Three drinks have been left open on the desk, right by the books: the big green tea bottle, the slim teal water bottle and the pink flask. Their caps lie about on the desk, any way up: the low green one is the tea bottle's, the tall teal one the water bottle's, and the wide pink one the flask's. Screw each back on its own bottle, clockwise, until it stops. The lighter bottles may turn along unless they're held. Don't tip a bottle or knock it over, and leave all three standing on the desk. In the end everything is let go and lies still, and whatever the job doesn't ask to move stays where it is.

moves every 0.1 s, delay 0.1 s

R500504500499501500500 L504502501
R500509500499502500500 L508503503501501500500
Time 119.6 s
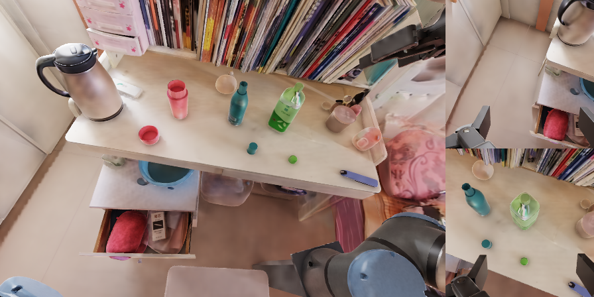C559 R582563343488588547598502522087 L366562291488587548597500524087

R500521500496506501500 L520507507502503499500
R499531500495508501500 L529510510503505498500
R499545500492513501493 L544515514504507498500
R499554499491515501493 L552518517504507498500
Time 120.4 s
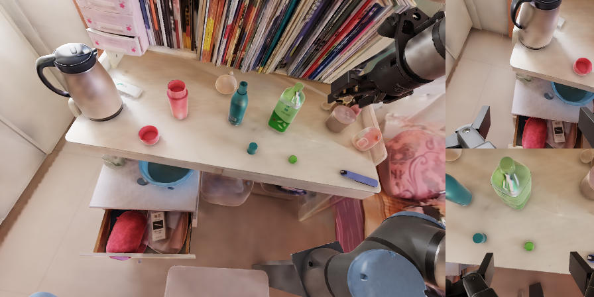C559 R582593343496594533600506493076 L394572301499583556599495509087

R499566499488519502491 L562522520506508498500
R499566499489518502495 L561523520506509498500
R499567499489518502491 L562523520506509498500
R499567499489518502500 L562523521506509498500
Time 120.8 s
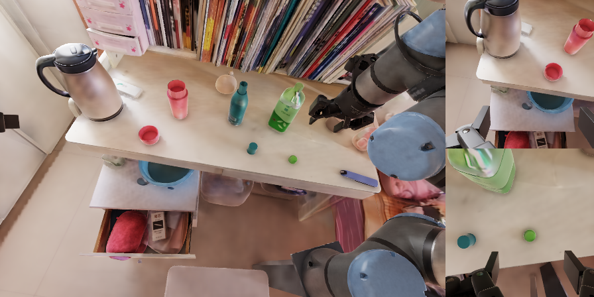C559 R582617342500598520595506470067 L417580308508578562600492497087

R499564499489518502492 L562522520506508498500
R499562498490517502500 L562523520506508498500
R499551498491514502494 L562523520506508498500
R500543499492512501500 L562524520507508498500
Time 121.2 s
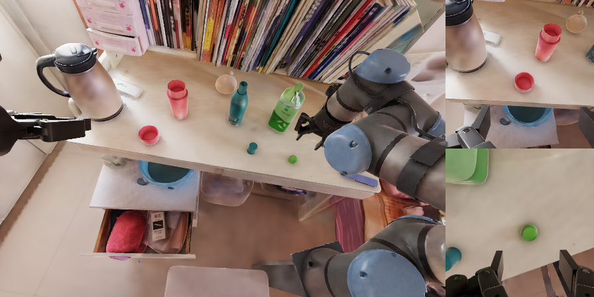C559 R581639342501600506586503449058 L439588316517572567599490486087

R500528500495508501500 L562523520507508498500
R500520500497505500500 L562523520507508498500
R500508499 L562523520507508498500
R500504500 L562522521507508498500
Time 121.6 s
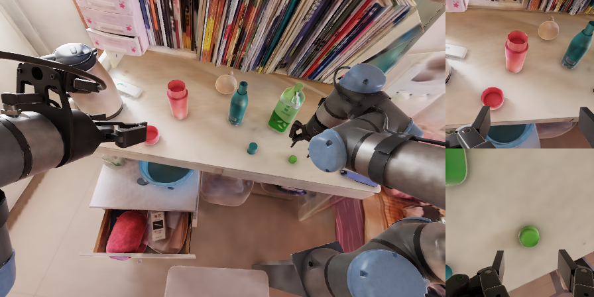C559 R581649342500600500581500441056 L461596323526566571596489475087

L561522521507508499500
L561521521507507499500
L562522520508507499500
L562522520508507498500
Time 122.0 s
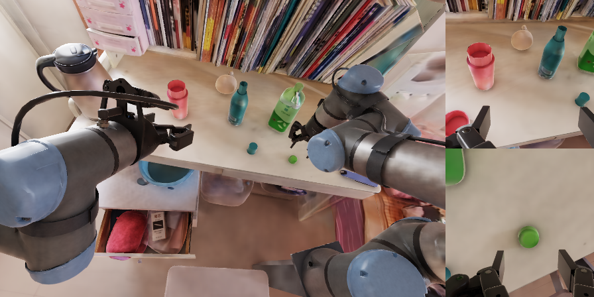C559 R581650342500600500581500441056 L483603331534559574593491465087

L562523520508508498500
L561522520508507498500
L562522521508507499500
L562522521508506499500
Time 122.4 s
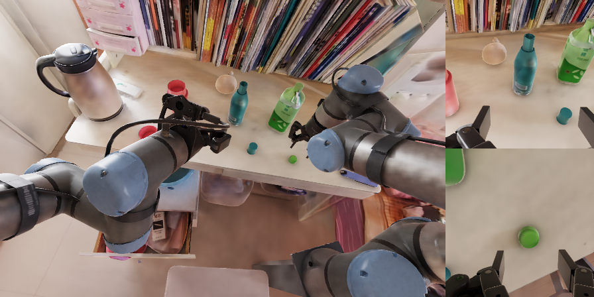C559 R581650342500600500581500441056 L506611338542550576589493456087

L560522520508506499500
L558522519508506499500
L549518516507506499500
L542515513506505499500
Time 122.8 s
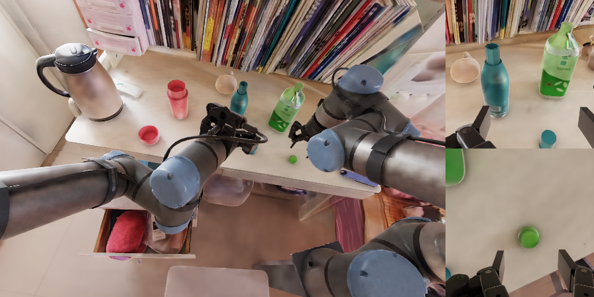C559 R581650342500600500581500441056 L527619346548542577586497448087

L527510508504503500500
L519508506503501500500
L507504503
L503502501
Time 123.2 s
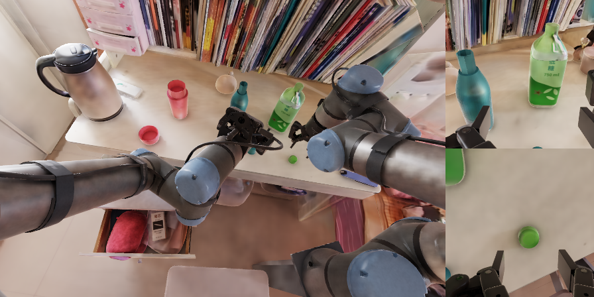C559 R581650342500600500581500441056 L537622349551538577584499445087

hold
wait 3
R500506500
R500512500
R501526499
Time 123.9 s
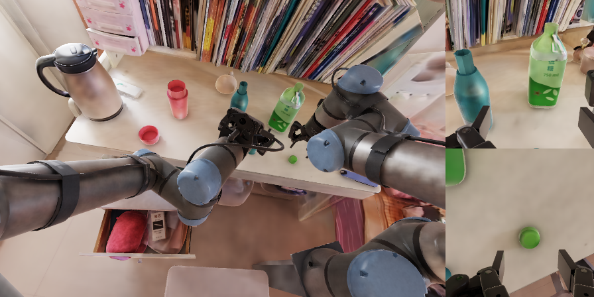C559 R581651342500600500581500441056 L537623349551537577584499445087

R502534498
R502534498
R502527499
R501517499
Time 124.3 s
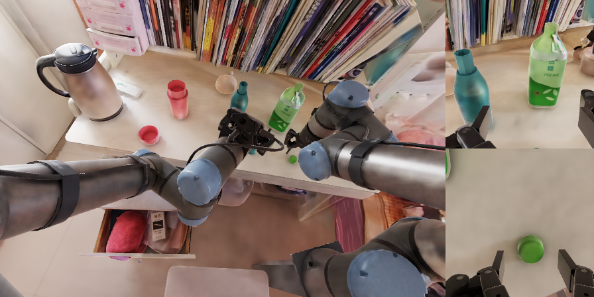C559 R581661342500600500581500441056 L537623349551537577584499445087

R501512499
R501506499500500500460
R501504499500500500460
R501502499500500500460
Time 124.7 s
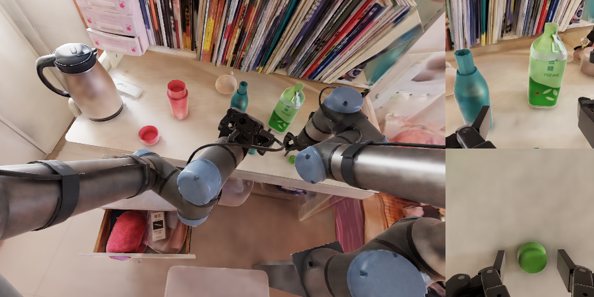C559 R581665342500600500581500441046 L537623349551537577584499445087

R501501499500500500462
R500501499500500500470
R500501499500500500470
R501492499499500500470
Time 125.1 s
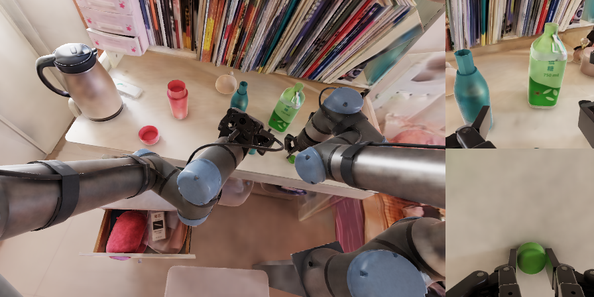C559 R581666342500600500581500441030 L537622349551537577584499445087

R501483499
R500463503500503500490 L503500503
R499451506501506500490 L506501505
R497439514501512500490 L515503512501501500500
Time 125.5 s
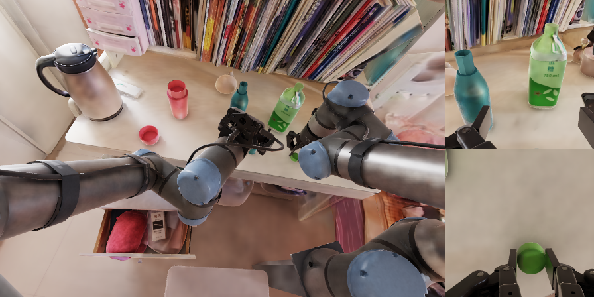C559 R581658342500600500580500440030 L537622349551537578584499445087

R496437519500515500490 L522507516501502500500
R495438527500518500490 L533510525502503499500
R495441531500518500490 L539511529502503499500
R494445538500519500490 L543513533502503499500
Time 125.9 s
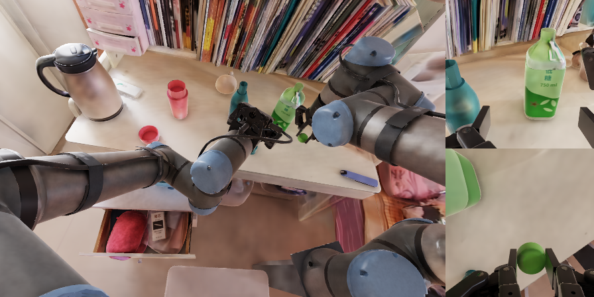C559 R580636349500600500567500426030 L545624356553535577583499444087

R493448541500519500490 L543512533502502499500
R492449543500519500490 L537511528502502499500
R492450543500518500490 L531510523
R493452544500518500490 L520508515501501500500
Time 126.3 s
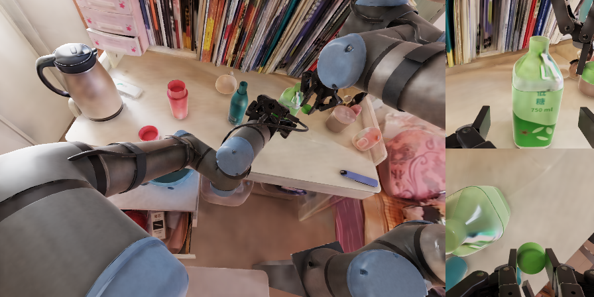C559 R577617364500600500548500412030 L560627368555532577581500442087

R493455544500518500490 L514506510
R494480540500516500490 L506504503
R494503537500514500490 L503503501
R497515521499508500490 L501503499
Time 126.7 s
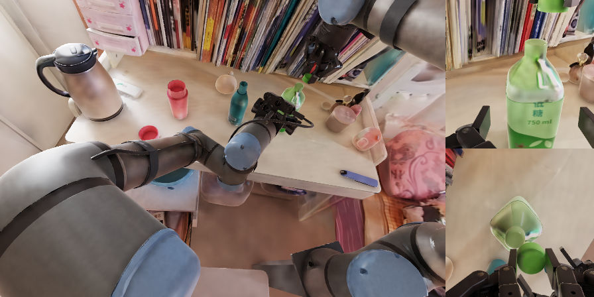C559 R574604380500600500528500404030 L564628371556531577581500441087

R499506510500504500490 L501503500
L501503500
L501503500
L501502499
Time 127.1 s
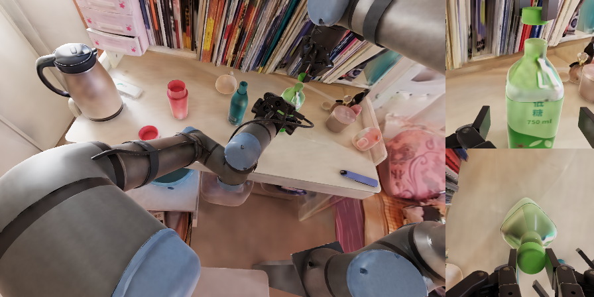C559 R573607384500600500523500403030 L564628371556531577581500441087

hold
hold
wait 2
L504503505
R500501499 L508505509
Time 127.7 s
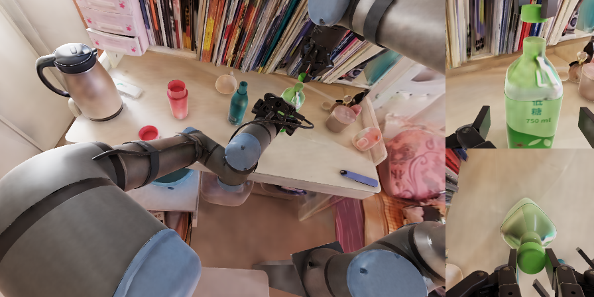C559 R573607383500600500523500403030 L564628371556531577581500441087

R500502499 L516509518
R500503500 L520511522
R499504500 L520512524
R500506500 L517510521
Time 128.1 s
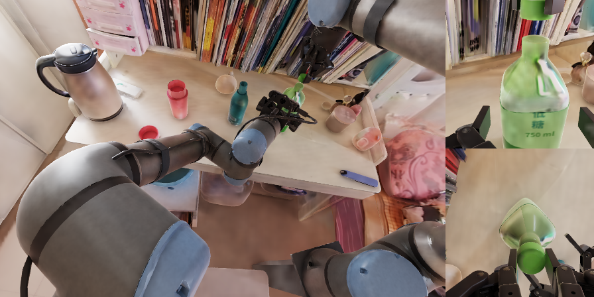C559 R573607383500600500523500403030 L570631377556531577581500441087

R500508499 L511507515
R500507500 L508504511
R500506500 L503502504500500499460
R500505500 L502501502500500499460
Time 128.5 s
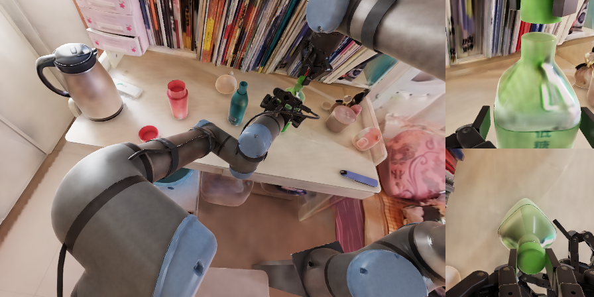C559 R573609383500600500523500403030 L574634383556531577581500441087

R500505500 L500500500500500500460
R500504500 L500501500500500500460
R500502501 L500501500500500500460
L500500500500500500460
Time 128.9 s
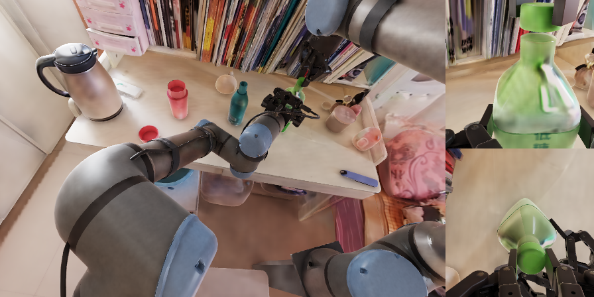C559 R574610383500600500523500403030 L574634383556531577581500441078

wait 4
R500501500
R500502500
R499504500
R500506500
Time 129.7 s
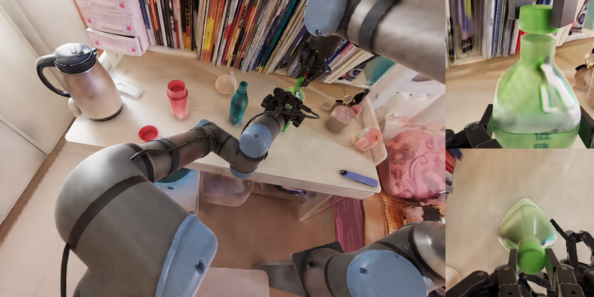C559 R574611383500600500523500403030 L574634383556531577581500441078

R500506500
R500506500
R500504499
R500504499
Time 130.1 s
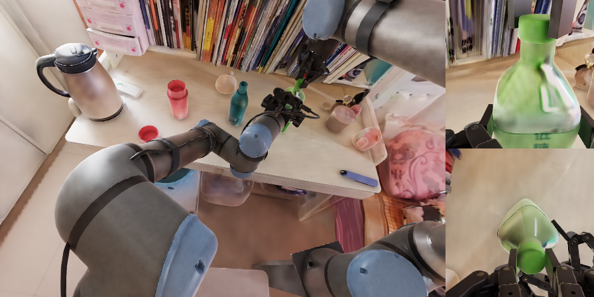C559 R573613383500600500523500403030 L574634383556531577581500441078

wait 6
R500501500
hold
R500502500
R500502500
R500503500
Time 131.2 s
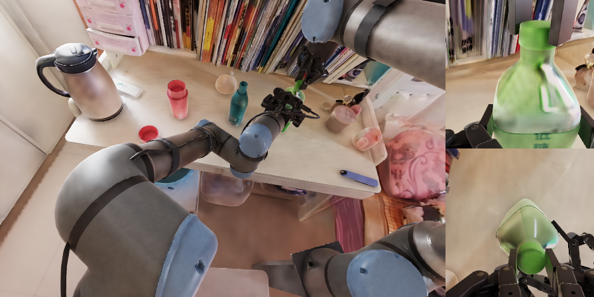C559 R573614383500600500523500403030 L574634383556531577581500441078

R500502500
R500502500
R500502500
R500502500
R500502500
R500502500
R500502500
R500502500
R500502500
R500502500
R500502500
R500502500
R500502500
R500502500
R500502500
R500502500
R500499500
R500496500
R500496500
R500496500
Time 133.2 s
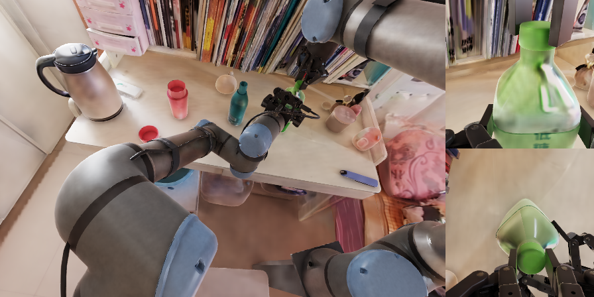C559 R573614383500600500523500403030 L574634383556531577581500441078

R500498500500509500490
R500498500500518500490
R500500500500522500490
R500501500500519501490
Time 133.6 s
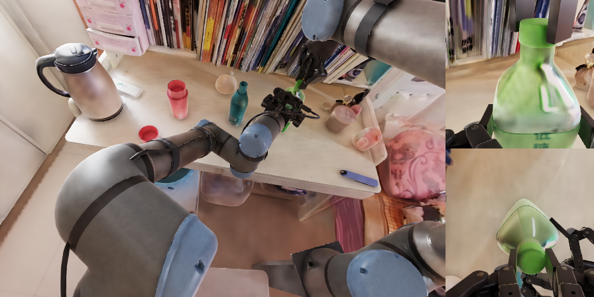C559 R573613383500600500510500401030 L574634383556531577581500441078

R500502500500518501490
R500503500500520501490
R500503500500521500490
R500504500500520500490
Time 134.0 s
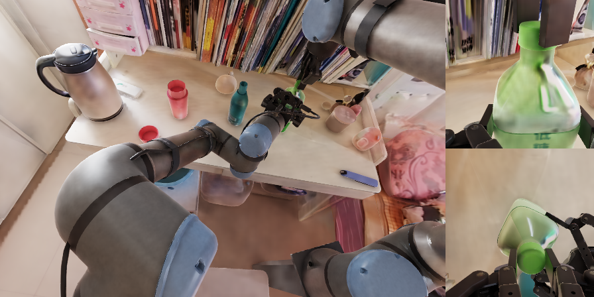C559 R573614383500600500486500401030 L574634383556531577581500441078

R500503500500513500490
R500502499499505500490
R500502499
R500502499
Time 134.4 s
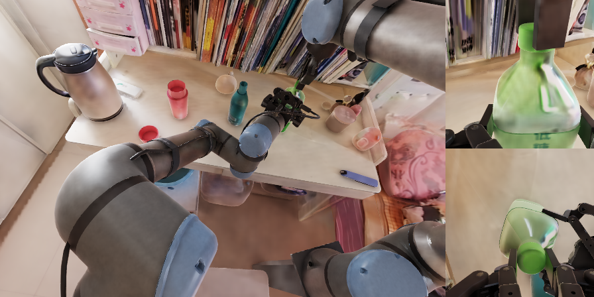C559 R573614383500600500472500404030 L574634383556531577581500441078

R500502499
R500502499
R500502499
R500502499
R500502499
R500502499
R500502499
R500502499
R500502499
R500502499500508500490
R500502499500515500490
R501502499499529500490
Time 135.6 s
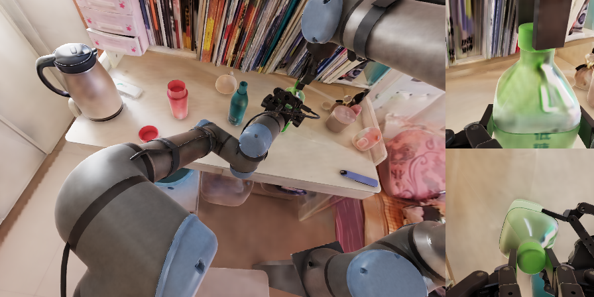C559 R573614383499600500467500405030 L574634383556531577581500441078

R501502498499536500490
R501502498499534500490
R500502498499526500490
R500502498499513500490
